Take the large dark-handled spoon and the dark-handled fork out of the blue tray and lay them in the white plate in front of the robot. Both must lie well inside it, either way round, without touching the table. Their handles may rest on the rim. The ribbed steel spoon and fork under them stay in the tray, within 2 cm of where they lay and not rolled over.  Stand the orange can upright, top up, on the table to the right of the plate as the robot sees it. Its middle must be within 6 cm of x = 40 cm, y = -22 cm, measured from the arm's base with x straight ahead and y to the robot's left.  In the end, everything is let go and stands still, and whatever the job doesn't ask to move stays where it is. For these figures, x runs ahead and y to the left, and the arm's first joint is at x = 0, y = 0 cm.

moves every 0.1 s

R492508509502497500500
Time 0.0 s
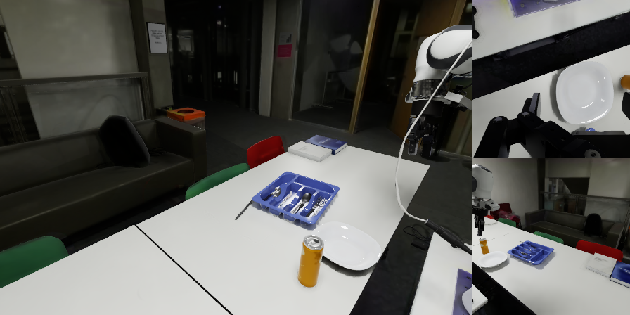C523 R639573425491594468416475451086e691490339

R484517519503495500500
R476525527505493500500
R472530532505491499500
R471532533505490499500
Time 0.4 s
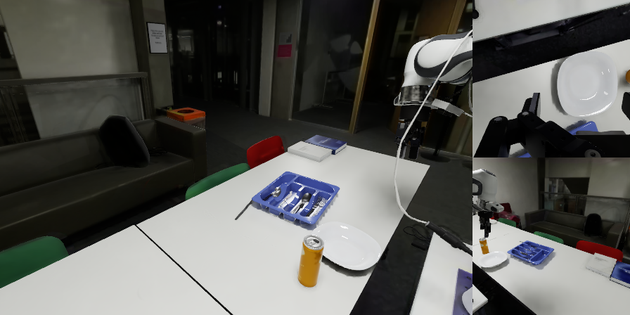C523 R633579432493596472419478445086e687488345

R471531534505490499500
R471529536505490500500
R470527537505490500500
R470526538505491500500
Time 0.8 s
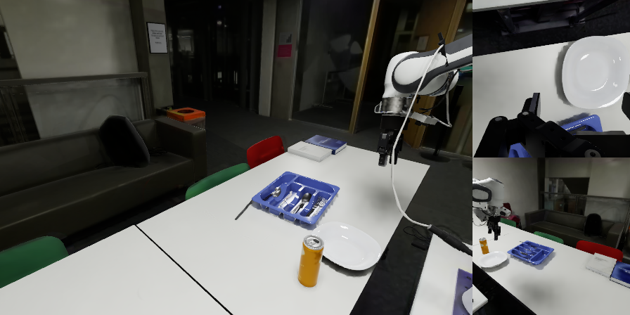C523 R625589440496597477425482437086e680485355

R468526537505491501500
R468527537505491501500
R468527537505491501500
R468527537505491501500
